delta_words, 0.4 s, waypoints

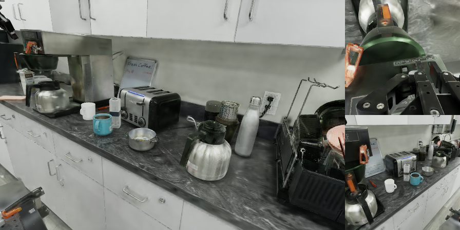R -780 -8 909, 12 85 51, -86 -18 49, 16. Camera 396, 3 34 94, 100 -9 0

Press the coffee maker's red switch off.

R left 3 down 37 away 19 tipleft 1 close 10
